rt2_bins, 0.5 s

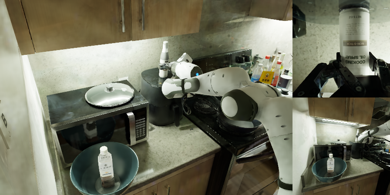R 897 -277 383, 94 -29 -19, 29 96 1, 54. Camera 45 566 827, 67 -55 -50, -63 -77 0

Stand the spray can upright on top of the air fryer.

0 128 128 128 128 128 128 215
